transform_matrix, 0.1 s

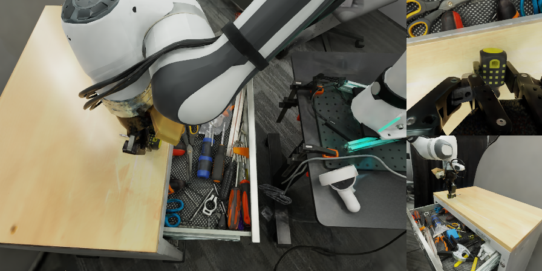R 617 207 37, 2 0 -100, 16 99 0, 29. Camera 475 449 559, 4 -45 -89, -100 -8 0
matrix: -0.987 0.157 0.017 0.617 0.157 0.988 0.002 0.207 -0.016 0.004 -1.000 0.037; gripper: 0.029

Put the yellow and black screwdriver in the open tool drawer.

matrix: -0.988 0.157 -0.003 0.611 0.157 0.988 0.004 0.205 0.004 0.003 -1.000 0.063; gripper: 0.000
